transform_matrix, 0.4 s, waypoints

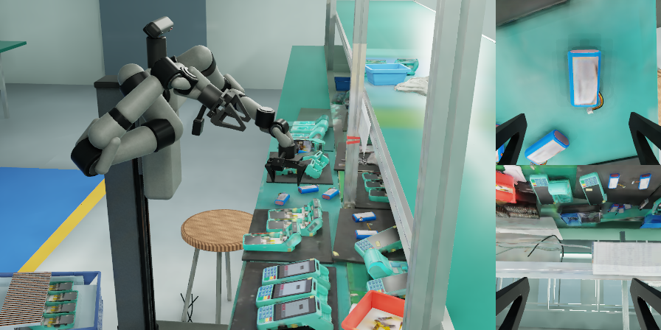R 280 -261 400, 80 -3 -60, 3 100 -1, 89. L 381 150 75, 0 -2 -100, -96 27 -1, 89. Camera 448 -1751 828, -10 93 -34, 99 10 0
right matrix: -0.601 0.029 0.799 0.280 0.009 1.000 -0.029 -0.261 -0.799 -0.010 -0.601 0.400; gripper: 0.089
left matrix: -0.270 -0.963 0.002 0.381 -0.963 0.270 -0.015 0.150 0.014 -0.006 -1.000 0.075; gripper: 0.089

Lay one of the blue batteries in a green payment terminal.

right matrix: -0.600 0.030 0.799 0.280 0.009 0.999 -0.031 -0.259 -0.800 -0.011 -0.600 0.402
left matrix: -0.268 -0.963 -0.004 0.378 -0.963 0.268 0.000 0.150 0.001 0.004 -1.000 0.074
